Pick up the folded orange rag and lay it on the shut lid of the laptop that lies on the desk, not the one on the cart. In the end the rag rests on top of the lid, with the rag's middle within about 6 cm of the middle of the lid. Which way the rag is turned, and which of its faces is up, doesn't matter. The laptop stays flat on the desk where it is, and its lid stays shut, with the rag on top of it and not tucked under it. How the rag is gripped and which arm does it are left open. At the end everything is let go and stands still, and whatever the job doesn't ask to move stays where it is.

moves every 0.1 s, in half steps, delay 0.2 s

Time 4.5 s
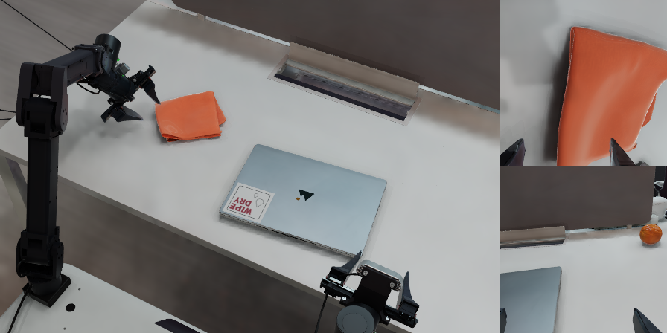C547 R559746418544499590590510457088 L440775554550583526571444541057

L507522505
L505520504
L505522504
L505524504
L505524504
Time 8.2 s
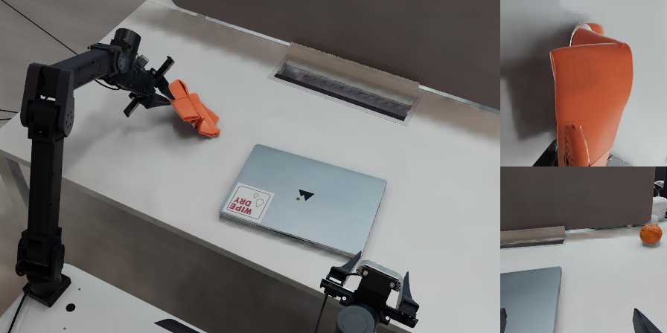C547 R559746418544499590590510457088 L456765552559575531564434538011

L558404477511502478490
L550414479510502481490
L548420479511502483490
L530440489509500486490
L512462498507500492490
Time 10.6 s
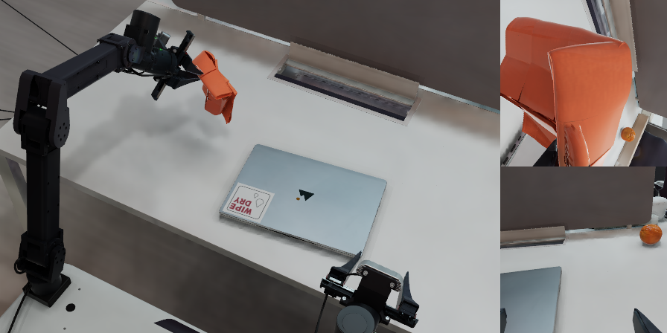C547 R559746418544499590590510457088 L476740545570560538552420530011

L676524435495494507491
L685522413497492504491
L682522391498492501491
L670520377499492498491
L647516376501490497491
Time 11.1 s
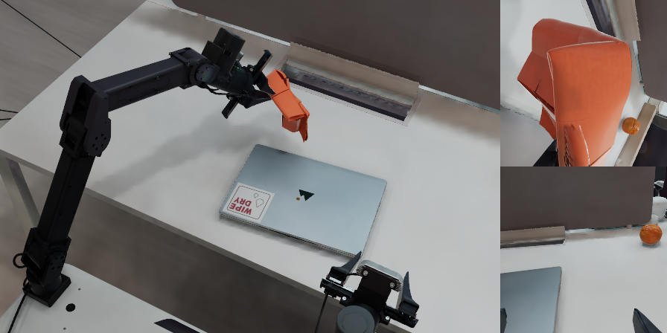C547 R559746418544499590590510457088 L519743528569564535556423529011

L616512385501490497491
L581512408501490497491
L546512445499490498491
L514512488500490500491
L498510513500490500491
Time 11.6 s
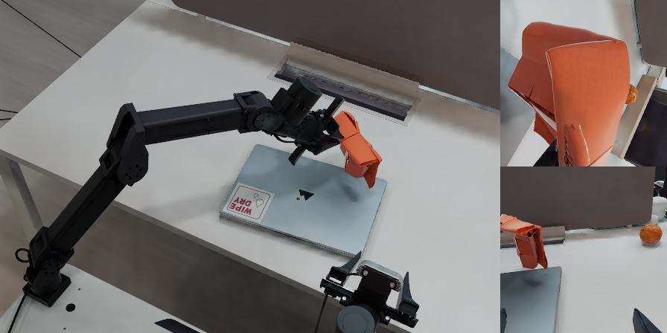C547 R559746418544499590590510457088 L550745497571561535554421528011

L496508513501492502491
L498508510
L497508508
L498510505
L500508504
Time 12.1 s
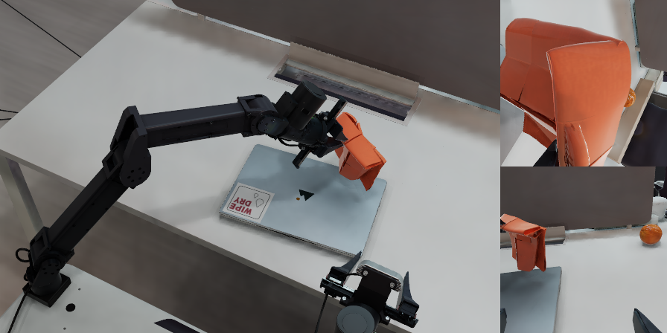C547 R559746418544499590590510457088 L551745498570561537553421530011

L499508503
hold
hold
hold
hold
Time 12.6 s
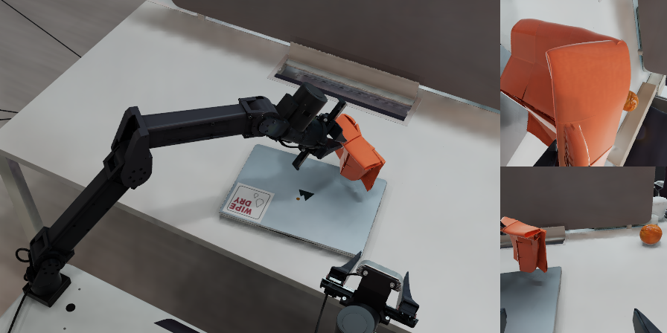C547 R559746418544499590590510457088 L551747498569562539554421530011

hold
hold
hold
L496510497
L491522496
L468524487498500501491
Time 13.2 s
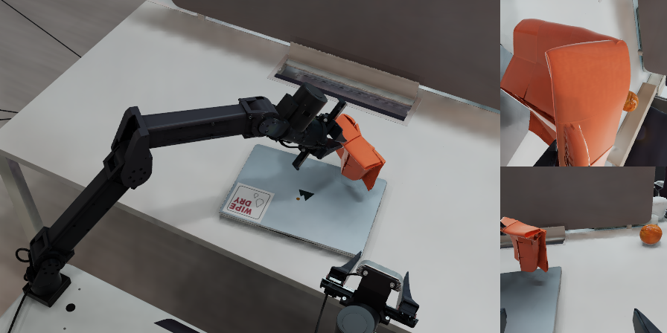C547 R559746418544499590590510457088 L551747498569562539554421531011

L449516477497500504491
L438518472495502507491
L438524472494502510491
L454520477495502507491
L455520478495500507491
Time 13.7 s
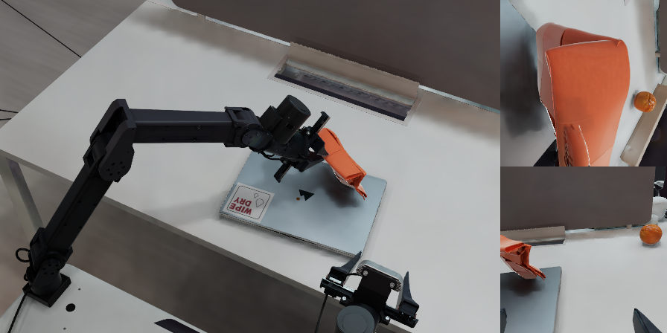C547 R559746418544499590590510457088 L540754494565566537557425533011

L449526475493500508491
L457522478493502508491
L457528478493502508491
L449536475492502511491
L457534478494502510491
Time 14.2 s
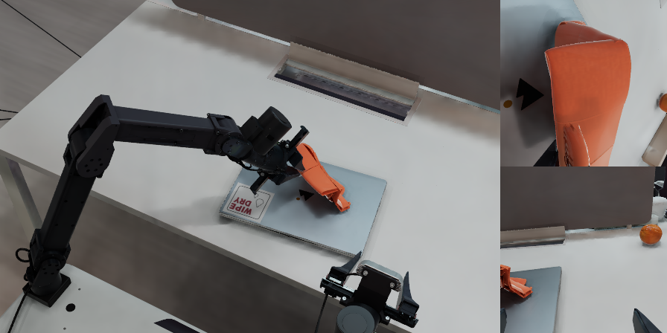C547 R559746418544499590590510457088 L528760489560572534563431536011

L464536483494500510491
L467538484493500508491
L469538484493500508491
L478526489496502505491
L487522493497502504491
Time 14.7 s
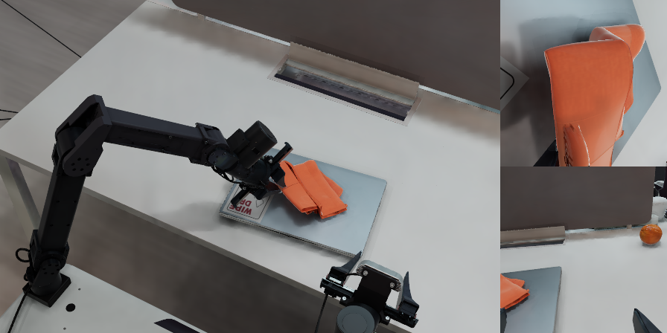C547 R559746418544499590590510457088 L518769484554578531568438539011

L493522495
L493524495
L493522495497502504491
L493520495
L495522494
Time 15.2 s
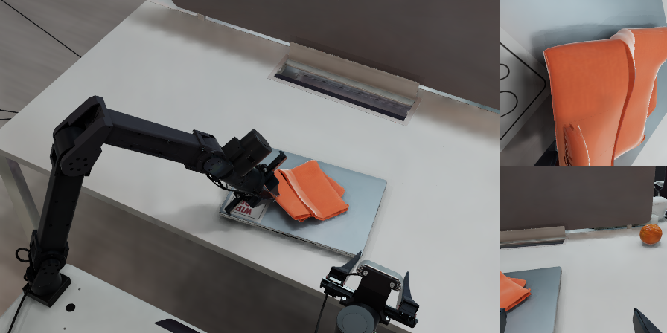C547 R559746418544499590590510457088 L515773483553580530569439539010

L493526495496502505491
L494524497
L495518496
L496512497
L498510496
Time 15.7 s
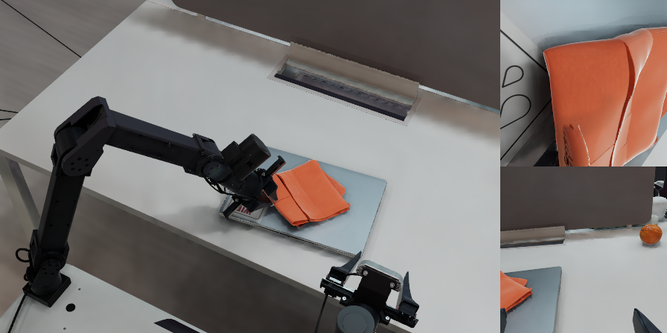C547 R559746418544499590590510457088 L514776482552580529570440540010

L498510496
L496510497
L496508497
L496504497
L497504499
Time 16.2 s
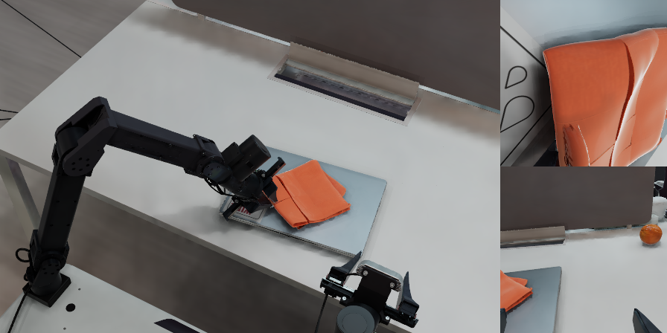C547 R559746418544499590590510457088 L514777482552581528570441540010

hold
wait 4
L493486495501500502539
L484474490501498502539
L470450486502498499529
L464432483501498497509
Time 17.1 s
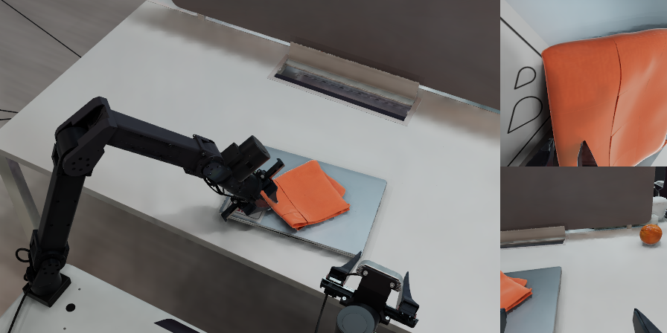C547 R559746418544499590590510457088 L513777481550582527571443540029

L460424480
L459424478
L463432481
L467436484
L480460492
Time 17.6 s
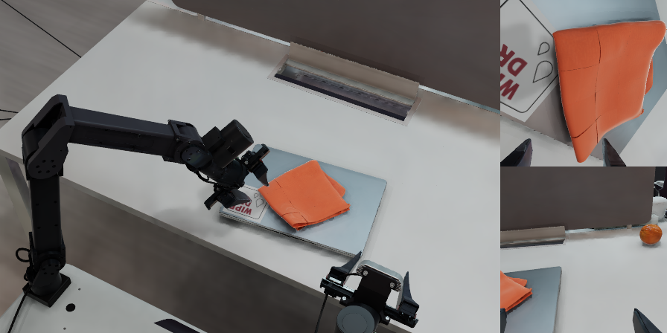C547 R559746418544499590590510457088 L505762477551581528571442539047

L492482497
L498496501
L501496502
L501494502
L501496502
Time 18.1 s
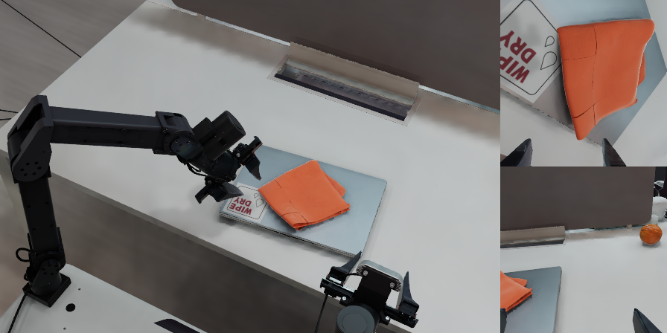C547 R559746418544499590590510457088 L501755475551582528571442540047

L501496502
L501496502
hold
hold
hold
hold
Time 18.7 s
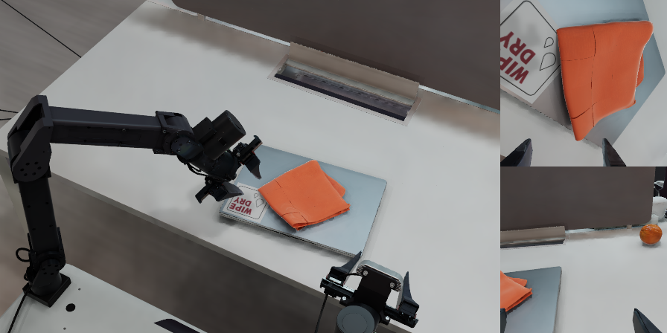C547 R559746418544499590590510457088 L501755476551581528571442540047

hold
hold
hold
hold
hold
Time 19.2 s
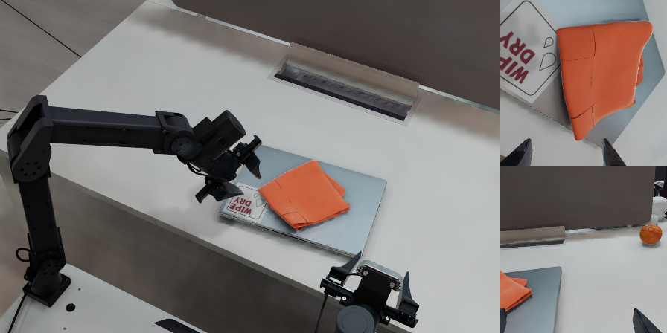C547 R559746418544499590590510457088 L501755476551581528571442540047

hold
hold
hold
hold
hold
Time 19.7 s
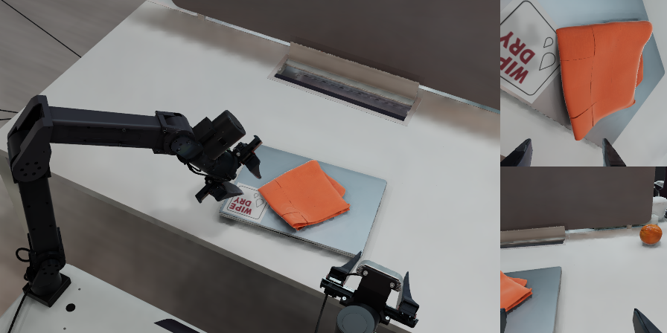C547 R559746418544499590590510457088 L501755476551581528571442540047

done
